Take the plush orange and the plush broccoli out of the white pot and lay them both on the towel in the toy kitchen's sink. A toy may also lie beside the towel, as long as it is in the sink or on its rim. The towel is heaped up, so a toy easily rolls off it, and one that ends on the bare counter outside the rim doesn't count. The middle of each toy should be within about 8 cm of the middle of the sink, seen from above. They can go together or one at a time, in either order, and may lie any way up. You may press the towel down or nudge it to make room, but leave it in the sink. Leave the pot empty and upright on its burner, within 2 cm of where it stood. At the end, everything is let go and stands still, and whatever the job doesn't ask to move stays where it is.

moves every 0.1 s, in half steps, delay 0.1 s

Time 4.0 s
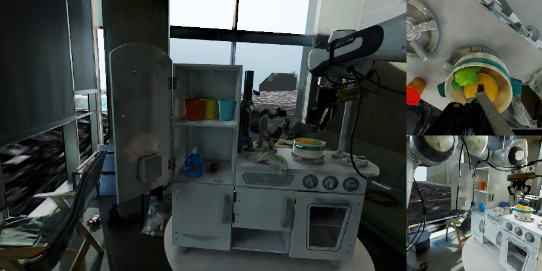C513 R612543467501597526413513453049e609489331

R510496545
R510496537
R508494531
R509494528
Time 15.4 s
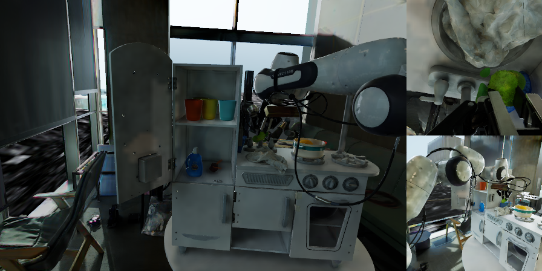C513 R564555494491591541402499481026e595507350

R508488501
R510488500
R507488500
R507488500
R506490498
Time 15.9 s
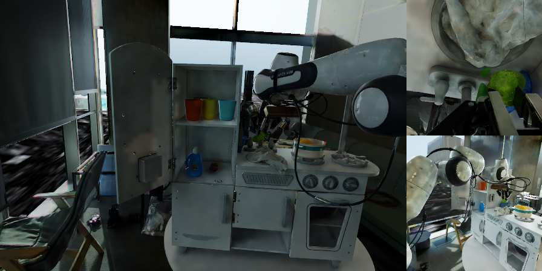C513 R564555495491590542402499482026e595507351

R504492495
R501494494
R500494493
R500496493
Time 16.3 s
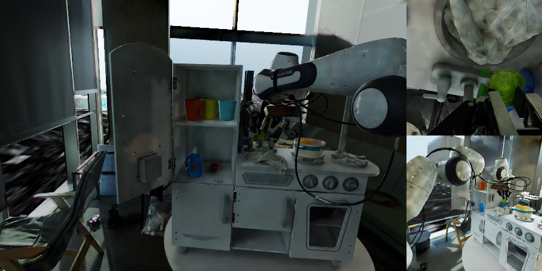C513 R565554495492590543402500482025e595507350

R501498492
R502502493
R501502494
hold
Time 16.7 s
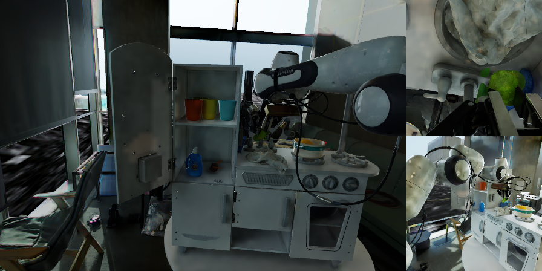C513 R565554495492590543402500482025e595506350

hold
hold
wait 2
R494530505
R492560509497496500490
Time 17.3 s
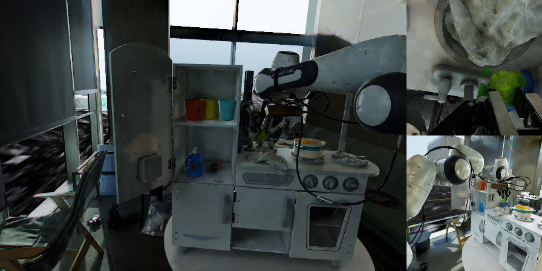C513 R565554494492590543402500482025e595506349

R490564507
R492568509
R491564512
R493560510
